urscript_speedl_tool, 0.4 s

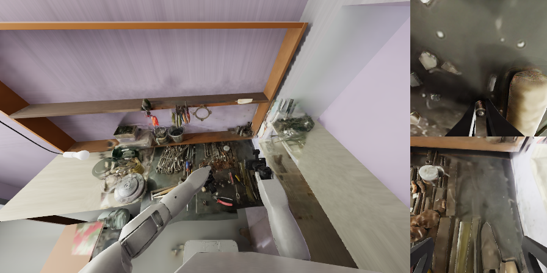R 344 725 446, 8 61 79, 99 -14 1, 89. L 14 909 346, 0 100 0, -87 0 -49, 10. Base. Camera 924, 0 73 69, 100 0 0

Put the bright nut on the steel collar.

speedl(in_tool([0.000, 0.000, 0.000, 0.00, 0.00, 0.00]), a=5) # right
rq_move(2) # right
speedl(in_tool([0.006, -0.004, -0.047, 0.01, -0.01, 0.04]), a=5) # left
rq_move(241) # left
set_base([0.000, 0.000, 0.000])
